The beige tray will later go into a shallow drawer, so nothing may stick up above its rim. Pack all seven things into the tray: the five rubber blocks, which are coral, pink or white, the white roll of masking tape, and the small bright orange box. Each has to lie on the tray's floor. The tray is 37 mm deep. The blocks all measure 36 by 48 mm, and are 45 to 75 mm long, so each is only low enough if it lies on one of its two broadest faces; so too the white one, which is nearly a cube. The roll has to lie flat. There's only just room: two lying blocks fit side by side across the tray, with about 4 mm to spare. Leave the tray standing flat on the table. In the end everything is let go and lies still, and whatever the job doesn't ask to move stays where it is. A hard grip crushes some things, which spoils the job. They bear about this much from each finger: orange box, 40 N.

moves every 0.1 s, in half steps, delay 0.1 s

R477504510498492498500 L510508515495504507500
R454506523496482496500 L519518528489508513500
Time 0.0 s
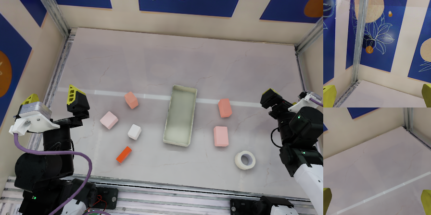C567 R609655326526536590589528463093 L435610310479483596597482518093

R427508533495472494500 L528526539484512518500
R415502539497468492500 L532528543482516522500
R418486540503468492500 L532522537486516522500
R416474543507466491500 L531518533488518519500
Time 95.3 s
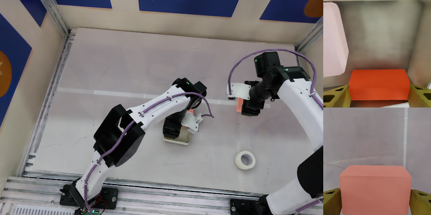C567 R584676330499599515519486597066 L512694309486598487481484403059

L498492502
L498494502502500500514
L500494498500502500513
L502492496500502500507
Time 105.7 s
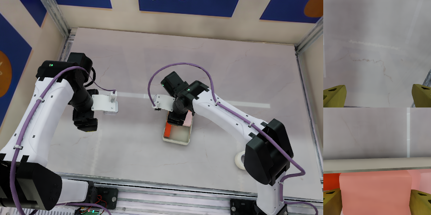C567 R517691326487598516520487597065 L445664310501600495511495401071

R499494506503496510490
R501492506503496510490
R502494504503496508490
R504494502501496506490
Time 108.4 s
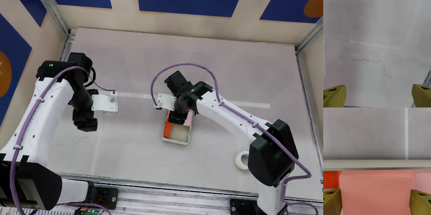C567 R517691327482597517518486597065 L445664310501600495511495401071

R498502498498500500511
R498502498500500500507
hold
hold
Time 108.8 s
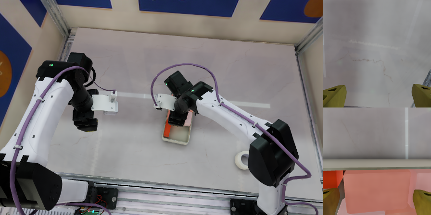C567 R517691327482597517518486597076 L445664310501600495511495401071

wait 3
R500470500
R500438500
R500394502
R499356506
R527384485500494502495
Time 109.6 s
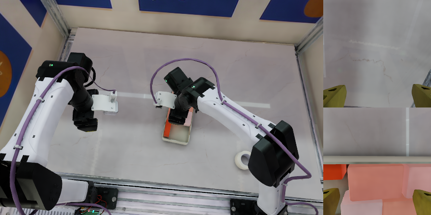C567 R517683327482597517519486597076 L445664310501600495511495401071

R558434458494486501495
R578482440485482495500
R582510439483480494490
R571518443486480497490
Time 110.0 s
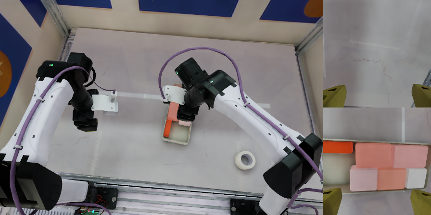C567 R525670323481597518517485597069 L445664310501600495511495401071

R564518439488478501495
R542506458492480505500
R539500464495482507490
R543504464497482506490
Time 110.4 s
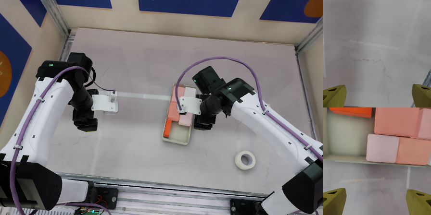C567 R537672315484598511511491599060 L445664310501600495511495401071

R555514450493482507494
R539508466497484508500
R535506472499484508490
R537510468499482508490
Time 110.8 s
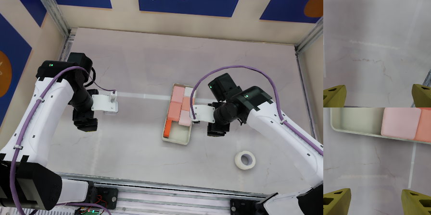C567 R548673307484598508508494599050 L445664310501600495511495401071

R552516459497482508495
R537510470497484508500
R533508473499482508490
R537514466497480508490
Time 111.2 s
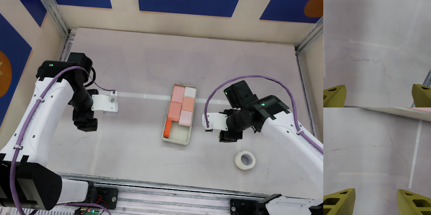C567 R557675302484598506505495600040 L445664310501600495511495401071

R552522453493480509494
R537514468495484509500
R535514466495482509500
R538520458493480509500
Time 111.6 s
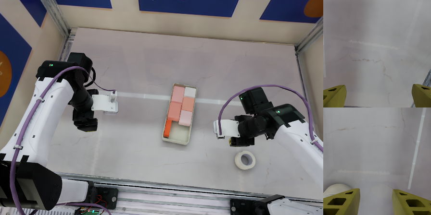C567 R566677297483598505501495600033 L445664310501600495511495401071

R553526446491480507500
R536518460493482507500
R528518463493478507500
R522522464491478509500
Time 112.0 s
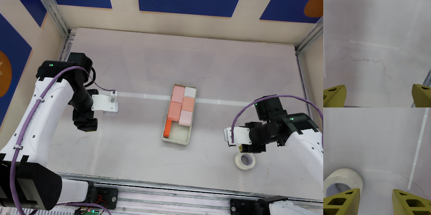C567 R575680292483598504498496600033 L445664310501600495511495401071

R526526459489480509500
R520522464491482509500
R509514471493482509500
R502514476493484509500
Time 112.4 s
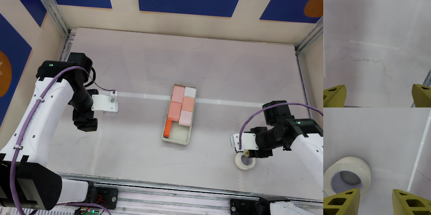C567 R581683288483599501494498600033 L445664310501600495511495401071

R498516480491484509500
R496518480491486509500
R496520482491488509500
R496522482491488509500
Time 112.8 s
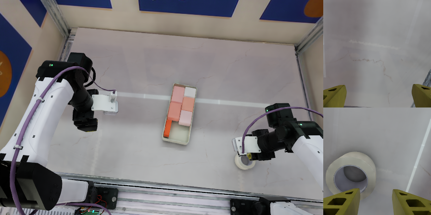C567 R583685286483599500489498599033 L445664310501600495511495401071

R497522486491488509500
R495518490493490509500
R491514495493492509500
R489512495493492509500
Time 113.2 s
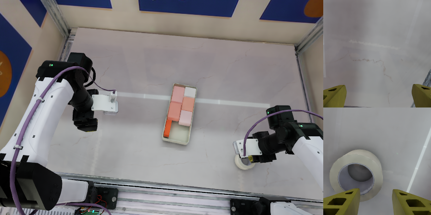C567 R584687284483599497486500599033 L445664310501600495511495401071

R490512497493494509500
R490512497493494509500
R490512497493494509500
R490510497495496509500
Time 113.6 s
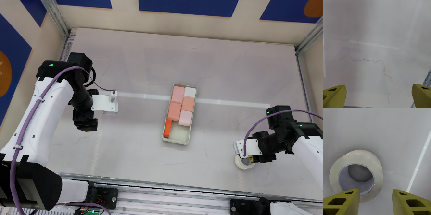C567 R584687284482598496485501599033 L445664310501600495511495401071

R492504497497498506500
R496502498
hold
hold
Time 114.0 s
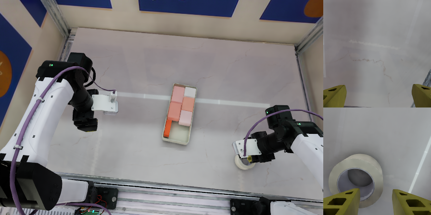C567 R583688284479598495483502599033 L445664310501600495511495401071

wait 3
R502506498
R502512498
R502516498
R500518502
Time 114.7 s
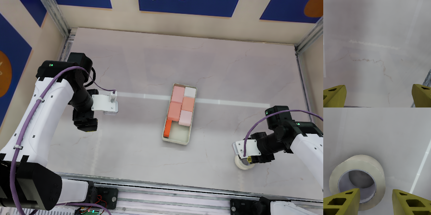C567 R583689283479598494483503599033 L445664310501600495511495401071

R500512504
R501512506
R501514506
R500514504
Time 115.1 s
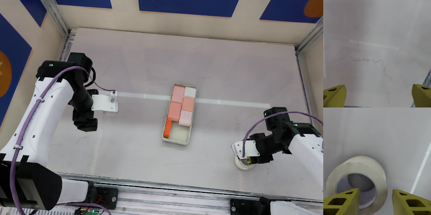C567 R583691283479598493483503599033 L445664310501600495511495401071

R500514504
R501508506
R501504506
R500502504
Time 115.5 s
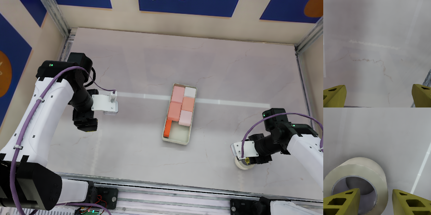C567 R583693283479598493483503599033 L445664310501600495511495401071

hold
hold
hold
R500500500500500500468
R500500500500500500468
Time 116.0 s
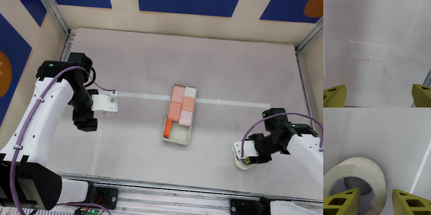C567 R583693283479598494484502599024 L445664310501600495511495401071

R500498498500498500486
R502496498500498498486
R502496498500498498486
R494468501500494498490
R486442505502490500490
R465428514500486500490
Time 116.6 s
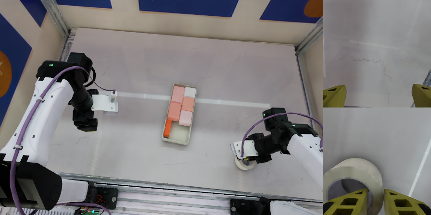C567 R583692284478597494483502599015 L445664310501600495511495401071

R442426518500482498490
R433436511496482498490
R430450507490490499490
R431458509488496497490
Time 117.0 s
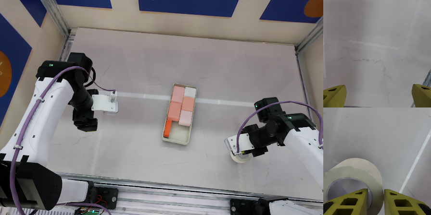C567 R574683289479598496471498596015 L445664310501600495511495401071

R431460511490496497490
R425458516492498499490
R425460518494498499490
R427462517494500499490
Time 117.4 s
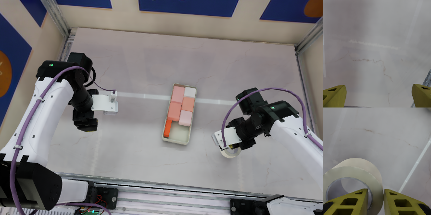C567 R562679293480598492465500594015 L445664310501600495511495401071

R423466518494498499490
R424468520494498497490
R424470520494498497490
R424472520494498499490
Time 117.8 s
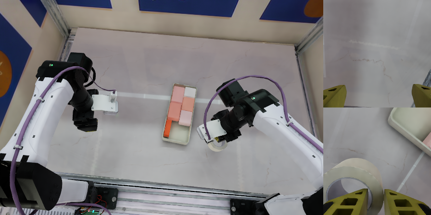C567 R551676298480598491461500592015 L445664310501600495511495401071

R424474520496498498490
R426476520496498498490
R420482520496494496490
R420488520496494496490
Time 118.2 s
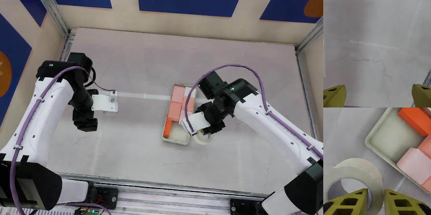C567 R538673303480598490457500590015 L445664310501600495511495401071

R423490518496494496490
R437500512496494496490
R450504507496494496490
R462508504496494496490
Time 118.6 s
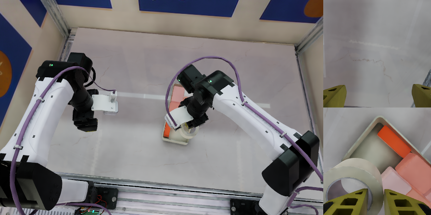C567 R524674309480597489451500587015 L445664310501600495511495401071

R468506501496494496490
R474500499496494496490
R481502494498494498490
R487504491498494498490
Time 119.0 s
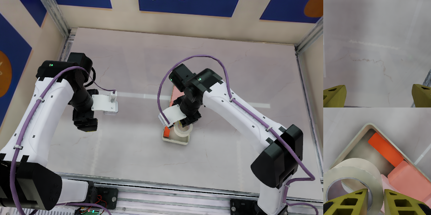C567 R520677311481598488449501586015 L445664310501600495511495401071

R491508489498494498490
R489514491498494498490
R489520491496492498490
R487522491496492498490
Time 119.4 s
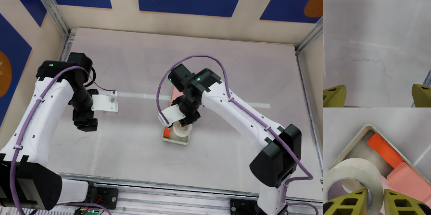C567 R520677311482598488449501586015 L445664310501600495511495401071

R489518491498494498490
R489512491
R487506493
R487504493
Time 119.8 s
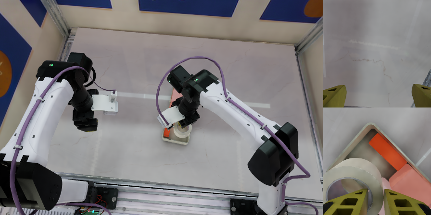C567 R520679311483598486448503585015 L445664310501600495511495401071

R487502495
R487502495
R489502495
R494502499
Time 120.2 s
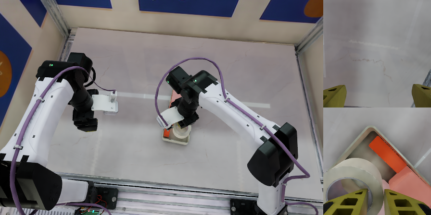C567 R519680310483598486447503585015 L445664310501600495511495401071

hold
hold
hold
hold
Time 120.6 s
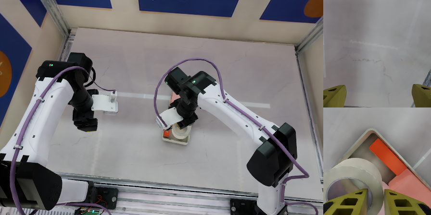C567 R518680310483598486446503584015 L445664310501600495511495401071

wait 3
R496498502504498498490
R494498505506498497490
R494504505506498497490
R497508506506498497490
R499508508506500497490
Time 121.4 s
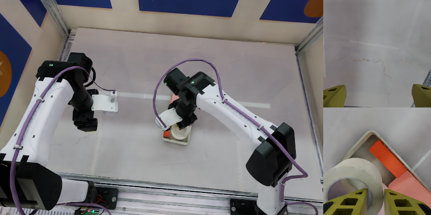C567 R517680310483598486446503584015 L445664310501600495511495401071

R503510506504500496490
R504514504504500496490
R506514501503500494490
R506512501503500494490
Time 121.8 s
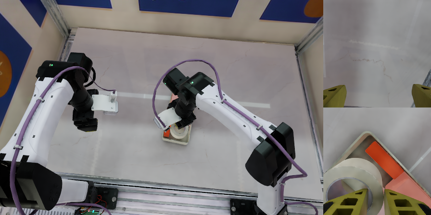C567 R517681310482598487445501584015 L445664310501600495511495401071

R508508501501500494490
R508508499501500494490
R508508499501500494490
R508506499503500494490
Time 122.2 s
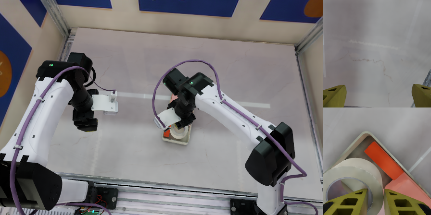C567 R517682310482598487445501584015 L445664310501600495511495401071

R508506499
R506504499
hold
hold
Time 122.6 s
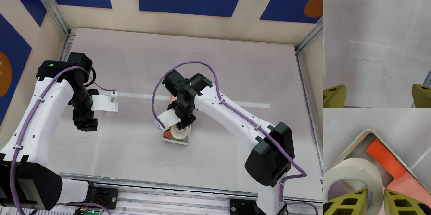C567 R517683310485598487445502583015 L445664310501600495511495401071

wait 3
R500502500498500500490
R500510500
R500516498496500498490
R502520498494500497490
